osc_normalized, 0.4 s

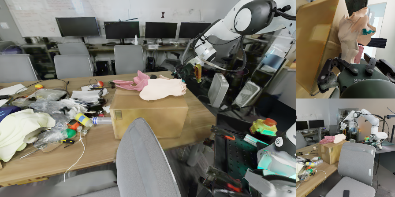R 538 -341 363, 50 77 -40, 17 37 92, 82. Camera 336 431 764, 37 -72 -59, -88 -47 3

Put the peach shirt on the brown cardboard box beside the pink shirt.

[-0.151, -0.250, 0.277, 0.002, 0.005, 0.005, -1.00]
